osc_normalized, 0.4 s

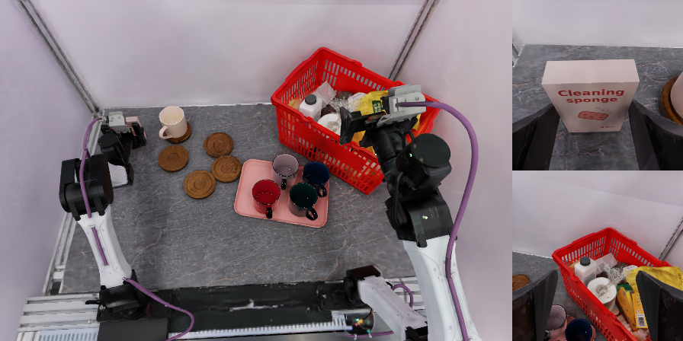R 294 -262 481, 98 14 12, 13 -98 12, 84. L 584 394 71, 99 6 -11, 6 -100 1, 68. Camera -138 -13 967, 51 -3 -86, -5 -100 1

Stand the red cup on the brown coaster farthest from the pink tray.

[0.000, 0.000, 0.000, 0.000, 0.000, 0.000, -1.00, -0.005, 0.000, 0.003, 0.004, -0.001, 0.000, -1.00]
